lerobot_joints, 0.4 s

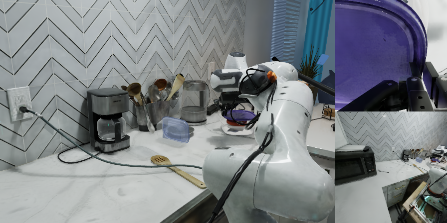R joints 82 -61 -127 -56 -46 125 4, 822 305 97, 37 22 -90, -52 85 0, 10. Camera -535 -57 483, 86 44 -26, 45 -89 0
{"j1.pos": 82.4, "j2.pos": -61.2, "j3.pos": -126.8, "j4.pos": -55.8, "j5.pos": -46.4, "j6.pos": 125.3, "j7.pos": 3.7, "grip.pos": 12}

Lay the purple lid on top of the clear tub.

{"j1.pos": 81.3, "j2.pos": -61.6, "j3.pos": -126.7, "j4.pos": -59.5, "j5.pos": -47.7, "j6.pos": 128.6, "j7.pos": 4.2, "grip.pos": 0}
